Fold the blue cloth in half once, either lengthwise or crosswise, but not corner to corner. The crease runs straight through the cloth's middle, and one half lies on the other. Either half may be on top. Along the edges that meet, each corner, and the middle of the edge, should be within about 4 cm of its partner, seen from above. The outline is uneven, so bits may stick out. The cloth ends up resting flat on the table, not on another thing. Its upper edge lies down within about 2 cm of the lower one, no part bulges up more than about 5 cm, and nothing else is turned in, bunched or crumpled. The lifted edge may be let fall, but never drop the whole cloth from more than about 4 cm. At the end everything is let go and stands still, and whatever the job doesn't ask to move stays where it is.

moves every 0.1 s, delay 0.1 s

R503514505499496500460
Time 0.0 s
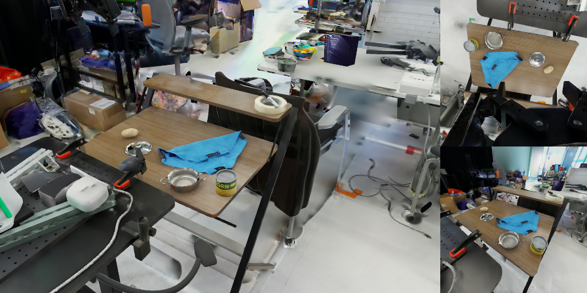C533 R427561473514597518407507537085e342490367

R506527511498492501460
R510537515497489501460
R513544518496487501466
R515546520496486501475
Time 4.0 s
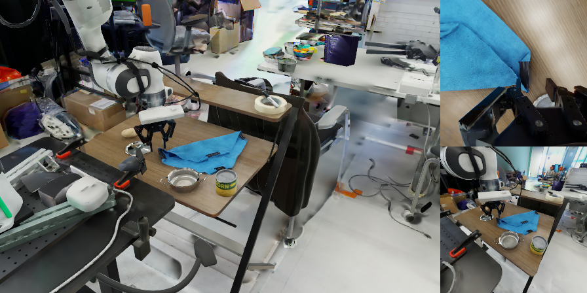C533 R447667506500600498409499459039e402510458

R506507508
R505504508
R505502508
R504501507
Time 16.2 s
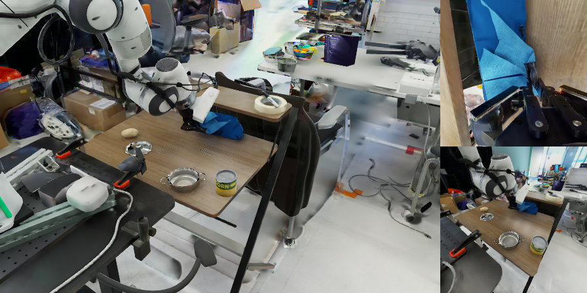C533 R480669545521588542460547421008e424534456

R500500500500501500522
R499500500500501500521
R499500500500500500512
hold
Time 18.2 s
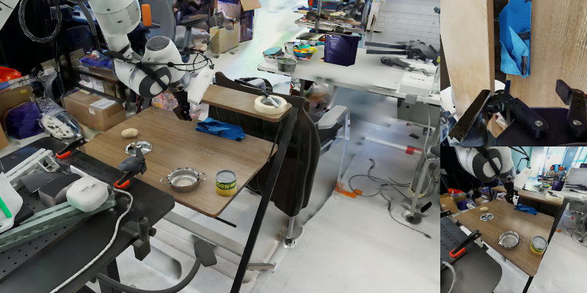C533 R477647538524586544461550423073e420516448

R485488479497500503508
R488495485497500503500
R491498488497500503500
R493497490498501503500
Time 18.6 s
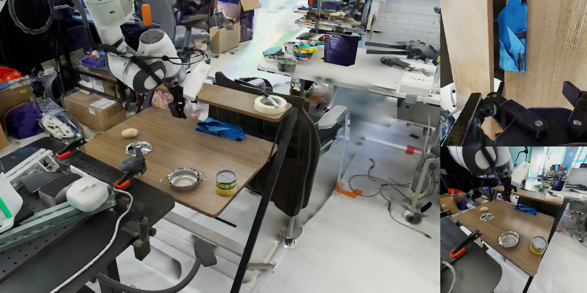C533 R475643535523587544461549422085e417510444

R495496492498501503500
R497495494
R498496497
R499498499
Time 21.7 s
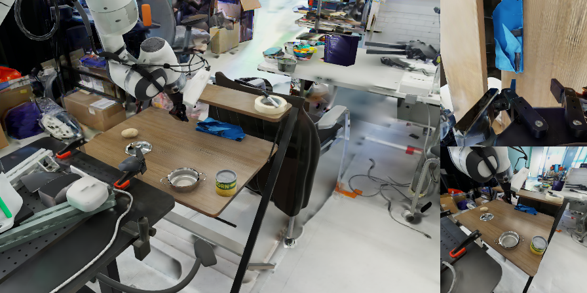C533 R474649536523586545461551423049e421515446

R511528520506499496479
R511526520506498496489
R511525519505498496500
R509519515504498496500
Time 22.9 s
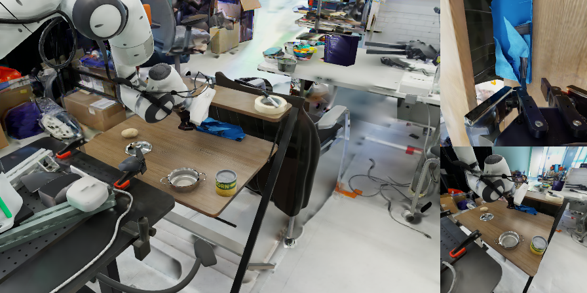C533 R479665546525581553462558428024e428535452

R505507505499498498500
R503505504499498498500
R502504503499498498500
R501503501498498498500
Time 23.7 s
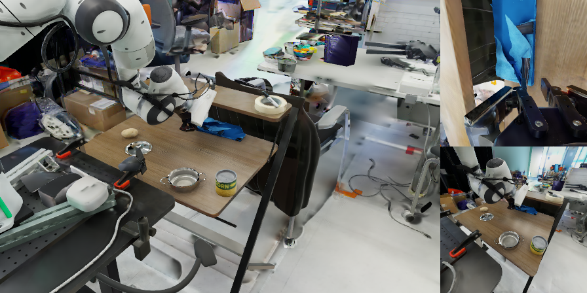C533 R480667548526581553463559428024e428538453

R502501498
R501501498
hold
hold
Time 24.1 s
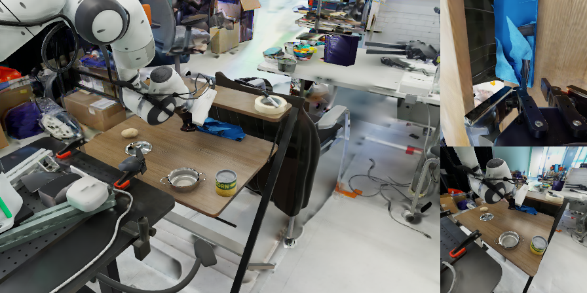C533 R480667548526581553465559427024e428538453

hold
hold
hold
hold
R501501502
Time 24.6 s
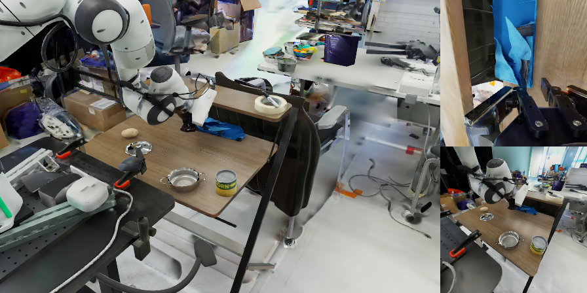C533 R480667548526581552465558427024e428538453

R502503504
R503504505501500500500
R503506507
R504508507
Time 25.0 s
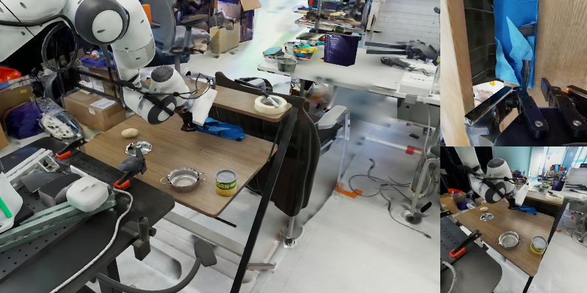C533 R481667548526581552465558427024e428539454

R503508508502500499500
R504509508
R504509509
R505508508
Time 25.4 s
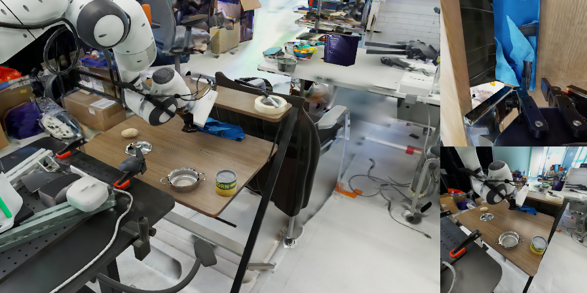C533 R481669550526581552465559427024e428541454

R505507509502500499500
R505508509
R505507508
R503506506
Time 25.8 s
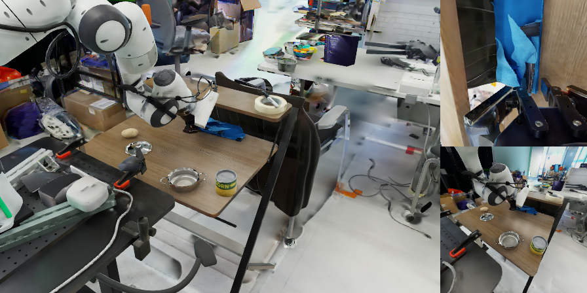C533 R482671552527580553465559428024e428544455

R502504505
R502503503
R501502502
R501502502
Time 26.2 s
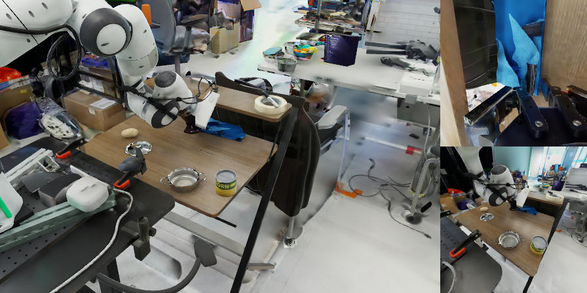C533 R483672553527580553465560428024e428545455

R500502501
hold
hold
hold
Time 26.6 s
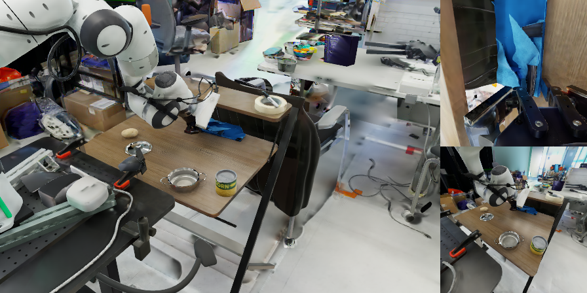C533 R483672553527580554465560428024e428546455

hold
R499501501501500500476
R499501500501500500476
R499500500501500500479
R501498501501500500489
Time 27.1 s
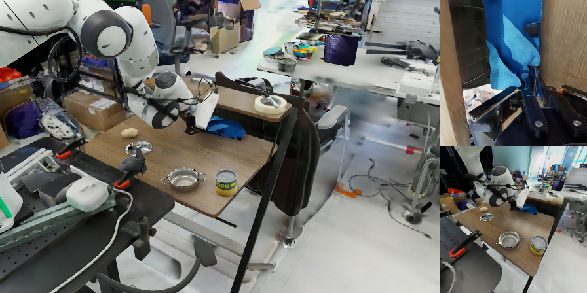C533 R483673553527580554465560428010e428546455

R502497501502501500492
R501497500502501500492
R501497500501501500492
R500498500
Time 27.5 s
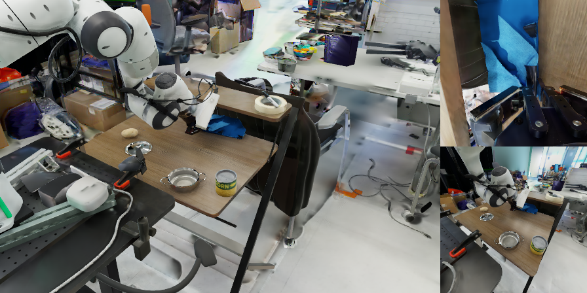C533 R483673553527580554466560428008e428547455

R499498500
hold
hold
hold
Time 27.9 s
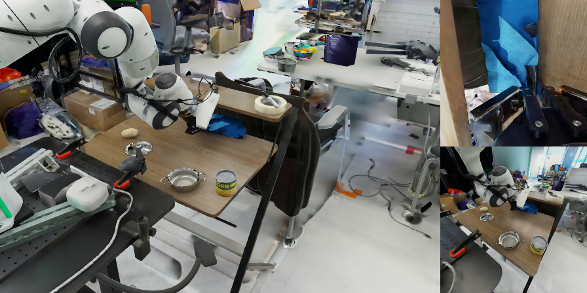C533 R483672553527579554466561428008e428547455

hold
hold
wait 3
R494499491499500501492
R490497482498500502492
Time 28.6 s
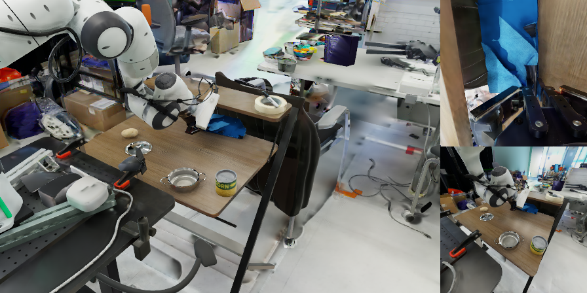C533 R483672553527579554465561429008e428546455

R485495471494500504492
R483491463490500506492
R480488455486500507492
R478486449482500508492
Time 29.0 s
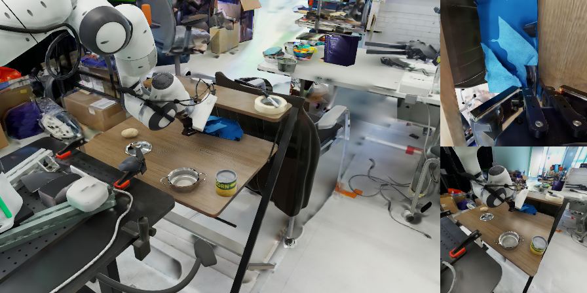C533 R480672549525581552464558427008e428543454

R478484446478500510492
R477481445476500511492
R476478445475501512492
R475476445475501512492
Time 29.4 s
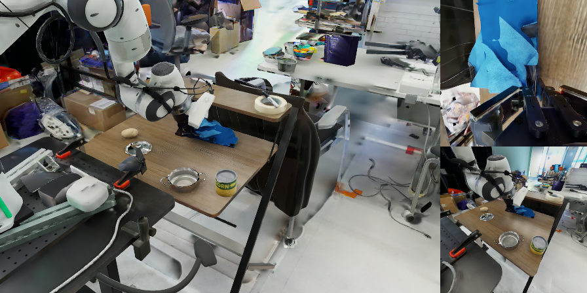C533 R474671536517591537460541418008e425531453

R480479456481501509492
R480478457482502508492
R479479455481502509492
R483483463485501507492
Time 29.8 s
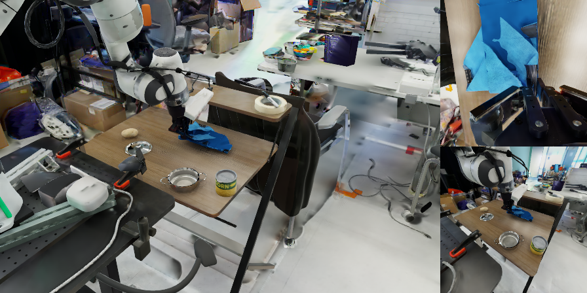C533 R468666525509598520458521412008e419520451

R483478463488501506492
R482476460490501505492
R484479465492501504492
R483473463492501504492
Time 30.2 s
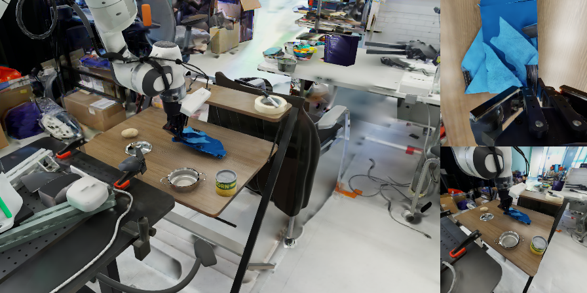C533 R464663516504600509457510410008e415513450

R481467461492501504492
R481458461493501503492
R482450461494501503492
R484443466495501502492
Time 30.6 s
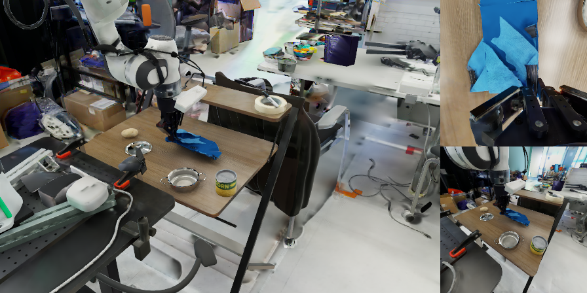C533 R460656508501600504456504410008e411506445

R486440469497501502492
R486438473
R486438475
R486454481
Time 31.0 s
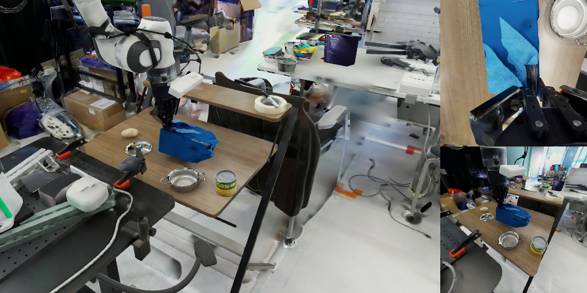C533 R458642501502600501455502410008e404495438

R488470487
R490484491499499503492
R492493494499499503492
R494495496499499503492
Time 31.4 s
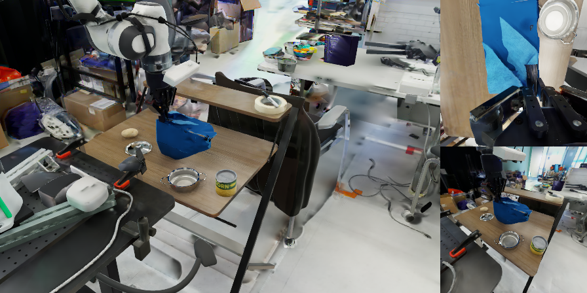C533 R456634498503600501455502411008e398490432

R495495497499499503492
R496494498500499503492
R498494499
R500495500
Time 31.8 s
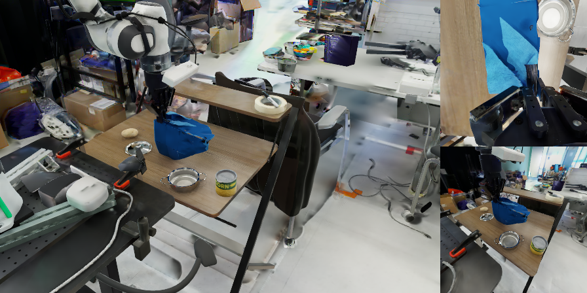C533 R455633497500600500455500411008e398489432

R501497500
hold
hold
hold
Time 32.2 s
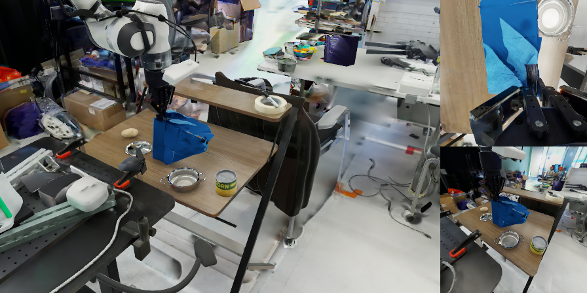C533 R455632497499600500455500410008e397489431

hold
hold
hold
hold
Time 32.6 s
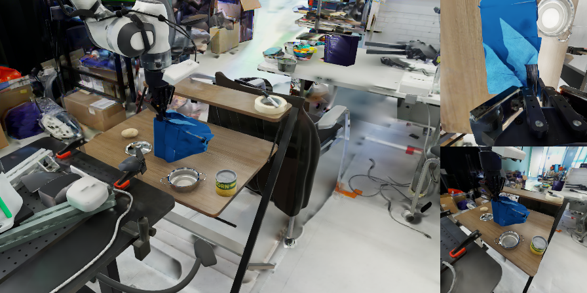C533 R455632497499600500455500410008e397489431

hold
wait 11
R505494508
R510487516500499499492
R515485527
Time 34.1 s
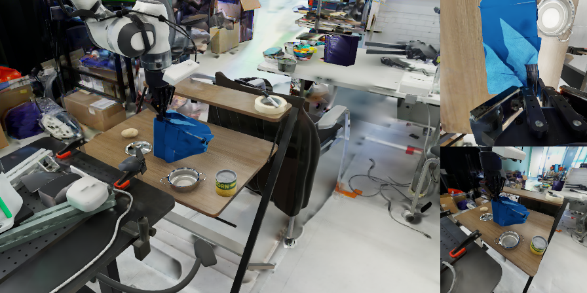C533 R455632497500600500455500410008e398489432

R518487534
R520493541
R521499545
R516503535
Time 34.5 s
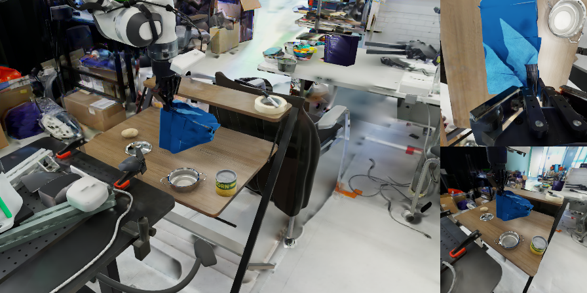C533 R460627506500600502457502410008e399491434

R518505536
R520505538498502499492
R517503531498502499492
R518502534497502499492
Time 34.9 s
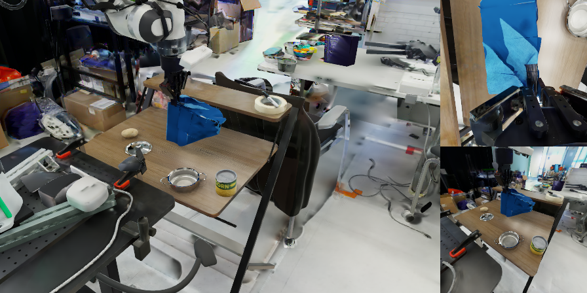C533 R465627517499600502457502410008e404496439

R518502534497502499492
R518502531497502498492
R517503529497502498492
R516504524497501498492
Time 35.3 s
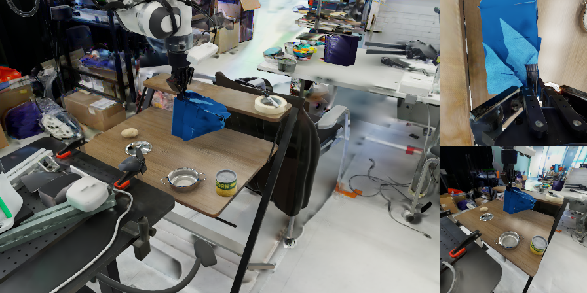C533 R469627526499600503457502410008e407501444

R515504521497501498492
R512503515496501498492
R510502512496502498492
R509502511496502497492
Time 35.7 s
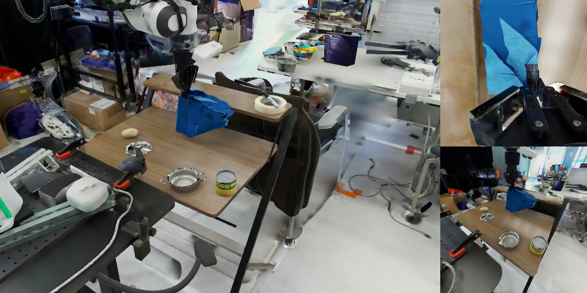C533 R472628532498600503457502410008e409505447

R509501510497502497492
R509502510497501497492
R509502509497501497492
R508502509496501497492
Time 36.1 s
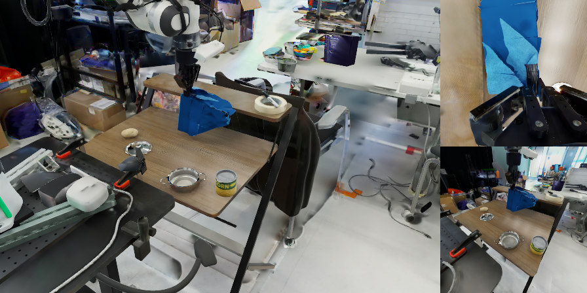C533 R473628535498600503457502410008e411507449

R507502507496501497492
R506501505496501497492
R505501502497502497492
R504500500497502497492
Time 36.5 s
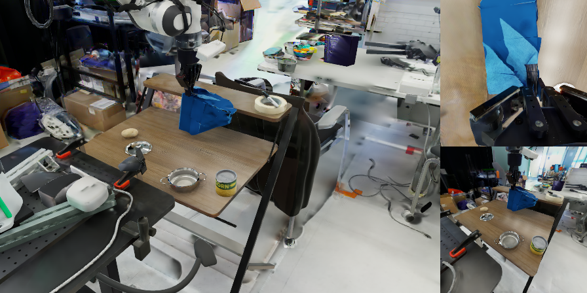C533 R474628537498600503457502410008e411509450

R504500499497502497492
R503500499497502497492
R503500500497501498492
hold
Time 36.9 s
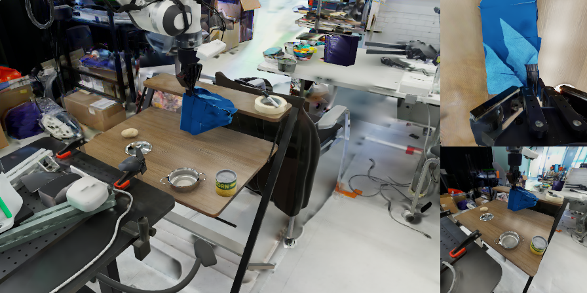C533 R475628537499600502456501410008e411509450

hold
R502501499
R501501499
hold
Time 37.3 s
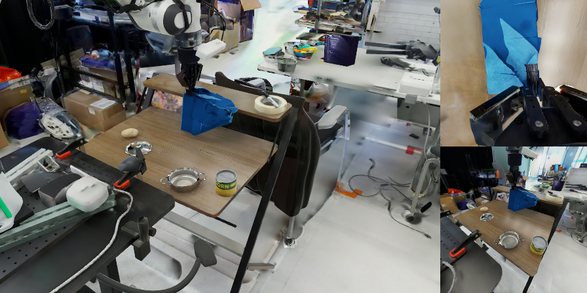C533 R475629537500600500456500410008e411510451

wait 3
R497504495
R495510491
R491512483
R487514476
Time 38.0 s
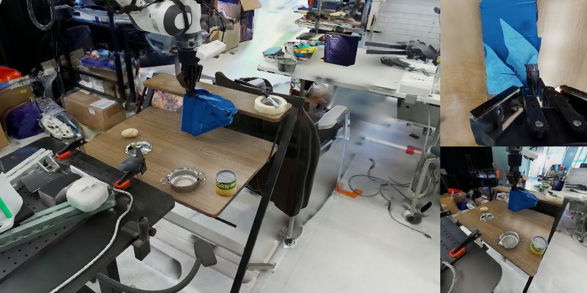C533 R475630536500600499456499410008e411510451

R484512471
R482508467
R485502472
R485500472
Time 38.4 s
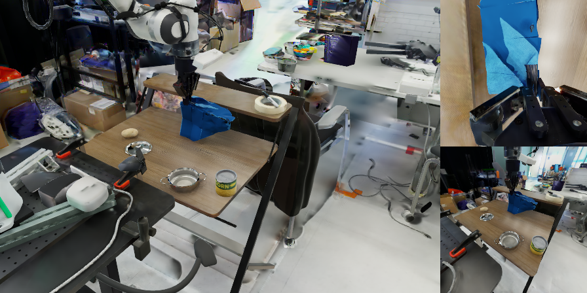C533 R472635530499600498455498411008e411509450

R486500474503499498492
R486501475503499498492
R489500479502499499492
R490500481
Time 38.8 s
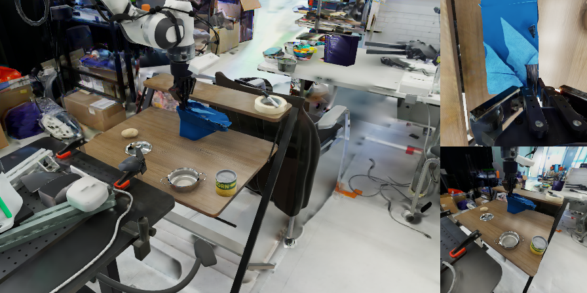C533 R469637525499600498455498411008e410506448

R492499483503499499492
R492499484503499498492
R492500484503499498492
R492499484503498498492
